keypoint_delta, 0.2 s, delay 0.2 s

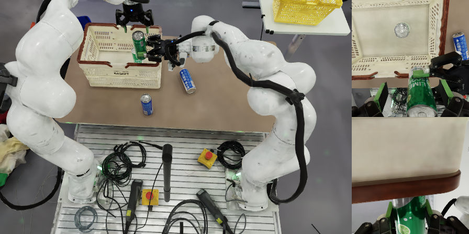R -141 846 739, -100 1 -6, 6 0 -100, 54. L -150 789 782, 0 100 0, 100 0 0, 88. Camera 1130, 2 90 43, 100 -2 0

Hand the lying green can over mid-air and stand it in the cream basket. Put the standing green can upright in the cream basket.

R496500502503501461498501540 L508462477499501500499501498
